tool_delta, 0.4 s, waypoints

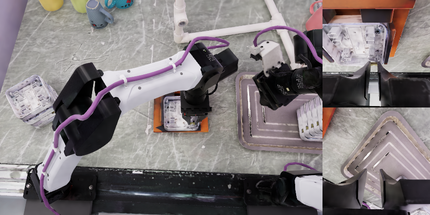R 278 604 244, -23 92 33, 79 -2 62, 30. L 76 655 198, 2 100 -3, 100 -2 1, 16. Camera 706, -2 94 34, 100 2 0

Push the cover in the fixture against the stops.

R500500500500500500500 L496496513503498500493
